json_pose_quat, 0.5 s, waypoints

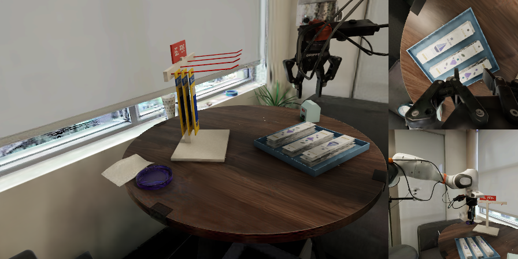R 564 -50 175, 0 1 -100, 73 68 1, 47. Camera 302 626 386, 67 -63 -39, -71 -70 -9
{"arm": {"position": [0.564, -0.050, 0.175], "rotation": [0.004, -0.401, -0.916, -0.005], "gripper": 0.047}}

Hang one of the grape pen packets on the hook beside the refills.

{"arm": {"position": [0.572, -0.060, 0.166], "rotation": [-0.001, -0.667, -0.745, 0.001]}}
